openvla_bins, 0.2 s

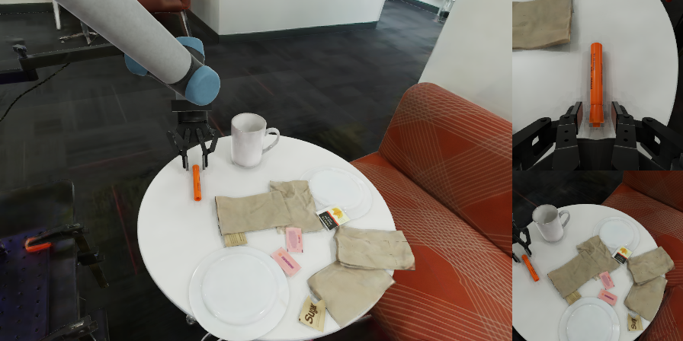R -157 -19 822, 3 99 16, -98 6 -18, 35. Camera 577, 8 -74 -67

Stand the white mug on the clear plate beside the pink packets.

129 120 123 128 128 128 105
